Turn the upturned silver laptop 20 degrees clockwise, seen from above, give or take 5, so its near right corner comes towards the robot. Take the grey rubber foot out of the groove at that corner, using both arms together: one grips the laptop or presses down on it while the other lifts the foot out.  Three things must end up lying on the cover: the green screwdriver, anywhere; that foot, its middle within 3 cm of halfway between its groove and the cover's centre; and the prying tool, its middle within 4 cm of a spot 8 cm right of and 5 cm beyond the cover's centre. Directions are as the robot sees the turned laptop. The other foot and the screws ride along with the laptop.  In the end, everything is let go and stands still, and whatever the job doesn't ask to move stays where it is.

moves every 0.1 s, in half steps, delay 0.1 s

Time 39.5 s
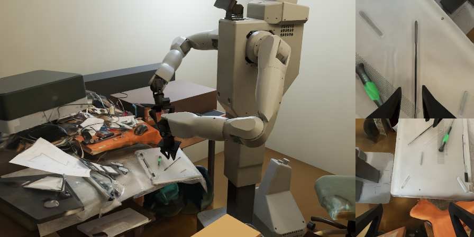C519 R480683745521581445407500464089e508603869 L490712688512596525588501453027e575648616

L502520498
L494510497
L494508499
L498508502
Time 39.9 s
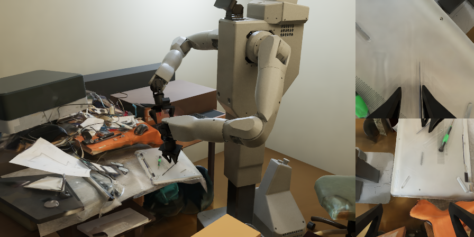C519 R480683745521581445407500464089e508603869 L491715688513596524588500453027e575648616

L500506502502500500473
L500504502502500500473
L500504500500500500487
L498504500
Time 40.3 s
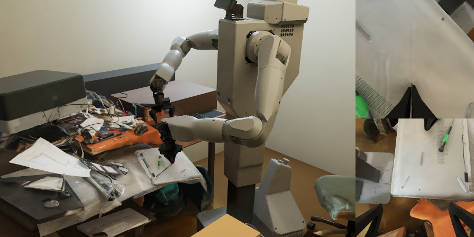C519 R480683745521581445407500464089e508603869 L491715688513596526588501453002e574648616

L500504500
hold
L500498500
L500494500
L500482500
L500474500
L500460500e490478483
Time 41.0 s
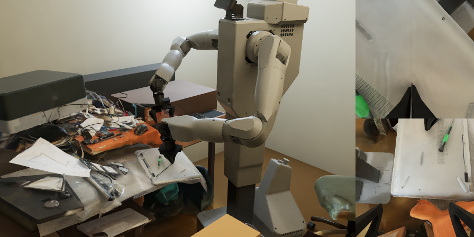C519 R480683745521581445407500464089e508603869 L491714688513596525588500452002e574647616

L498448496e488472477
L493460489
L497484492
hold
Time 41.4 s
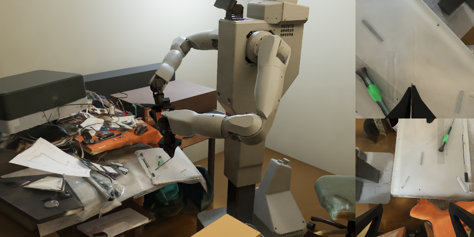C519 R480683745521581445407500464089e508603869 L489706688511596525588502452002e573644614

hold
L504502498
L504502498
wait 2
L482500518500492500499
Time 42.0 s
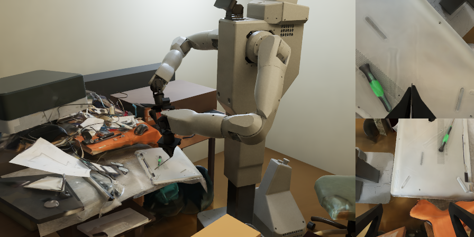C519 R480683745521581445407500464089e508603869 L489706688511596525588502453002e571644615

L461498536500482500499
L430496567500472500499
L412492589502466502499
L401490598502464502499
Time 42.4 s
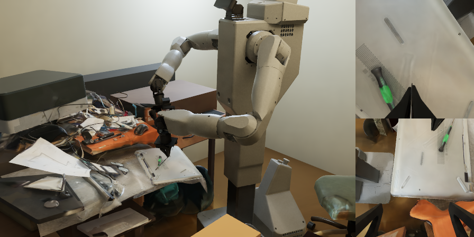C519 R480683745521581445407500464089e508603869 L481708697510596526596498471002e565648622

L401488594502464504499
L430514565500476502499
L462536542500490502499
L485536513
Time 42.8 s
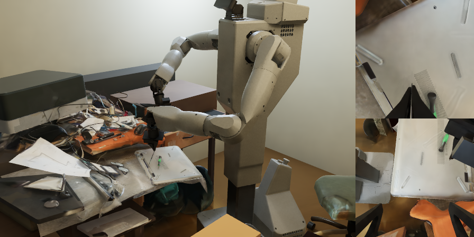C519 R480683745521581445407500464089e508603869 L465708710502596529599501489002e556652634

L496530500
L502518504
L498512502
L496506504
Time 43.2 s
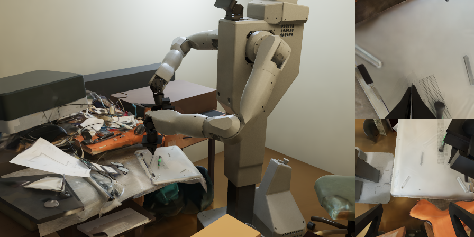C519 R480683745521581445407500464089e508603869 L465713709502596528600500490002e555653636

L498504504
L498502504
L498502504
L496500504
L498500504
L498500504
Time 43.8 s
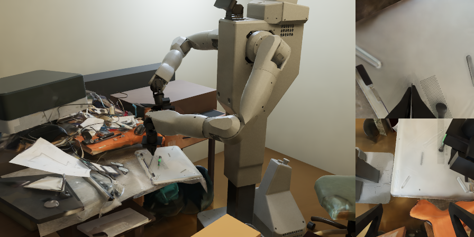C519 R480683745521581445407500464089e508603869 L465714710502596528599501490002e555653637

hold
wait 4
R507476511 L500488504
R516452525 L503476508
R522418544 L508470525500506500499
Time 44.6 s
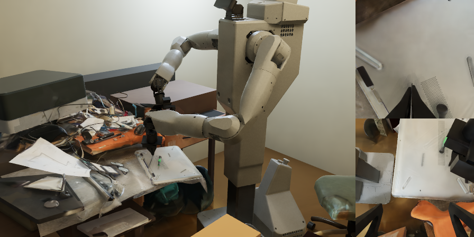C519 R482679745521581445407499463089e510600872 L466713710503596528599500490002e555653637

R526400558 L514470545500510500499
R523414552 L516480559500510500499
R516436541 L517488571502512502499
R508472523 L514504557502510500499
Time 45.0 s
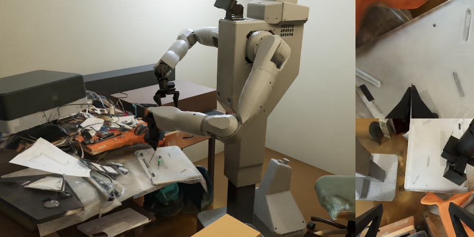C519 R486662755520581445407498464089e518592880 L469710720504596528598501482002e553654640

R503492510 L510514541500506500499
L504516518
L500518504
L500514498
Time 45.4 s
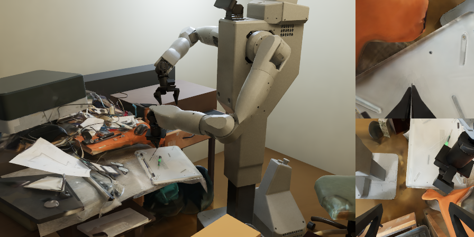C519 R486661756520581445407498464089e521590881 L470712727505596528598501479002e552655643

L500512496
L502506496
L500502498
hold
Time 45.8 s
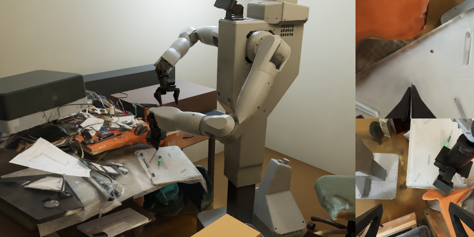C519 R486661756520581445407499464089e521590881 L470714726505596528598501480002e552655643

hold
L500500498500500500517
L500500498500500500517
L500480498500500500513
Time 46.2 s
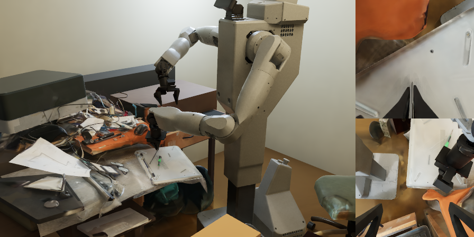C519 R487661756520581445407499464089e520590881 L470714726505596528598501479017e552655643

L500462498
L507442471504494500510
L511430443506486501510
L517440402508478501520
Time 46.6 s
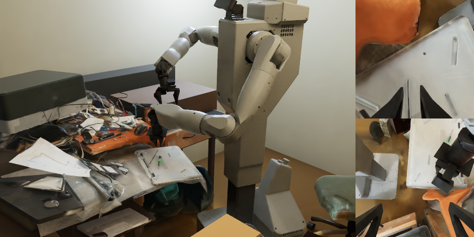C519 R487661756520581445407499464089e520590881 L472704724504595531598501482027e555654638

L527458385508474499515
L539470382510472497523
L539472384510472497515
L542470390510474497522
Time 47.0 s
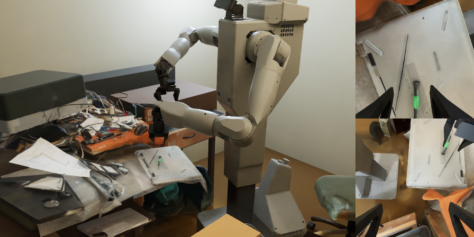C519 R487661756520581445407499464089e520590881 L475694701497592538600503501055e568651623

L538468390510474497515
L536466390510476497522
L534466392510476497515
L530476415508480497515
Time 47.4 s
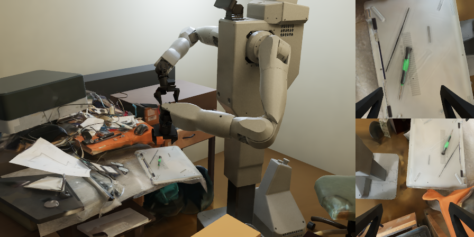C519 R487661756520581445407499464089e520590881 L481686680491589545598501518082e583647612

L526486435504484498508
L515494468502492500500
L512500497
L507500505
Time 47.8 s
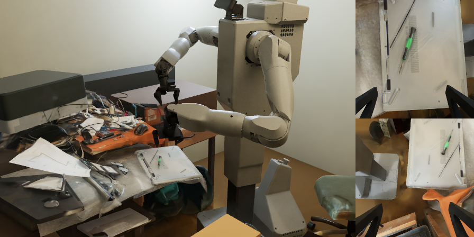C519 R487661756520581445407499464089e520590881 L483684671487588545597501525089e591644607

L502498504
hold
hold
hold
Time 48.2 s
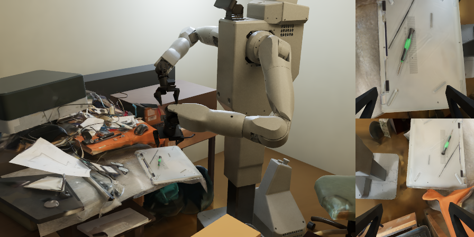C519 R487661756520581445407499464089e520590881 L484684671487588546597501525089e591644608

hold
hold
hold
hold
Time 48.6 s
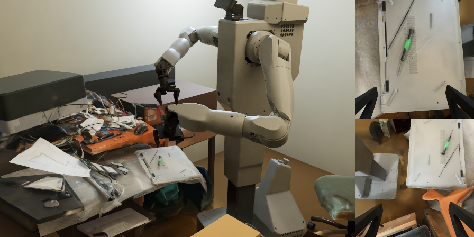C519 R487661756520581445407499464089e520590881 L484684671487588546597501525089e591644608

hold
hold
hold
hold
